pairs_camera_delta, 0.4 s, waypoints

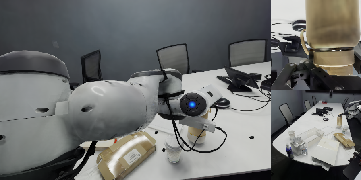R 329 62 679, 49 6 87, -86 -15 49, 68. Camera 653, -12 -88 -47

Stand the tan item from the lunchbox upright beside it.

position x=+0 y=+7 z=+3 rotation rx=+7.7 ry=+0.3 rz=-2.6 grip=-40
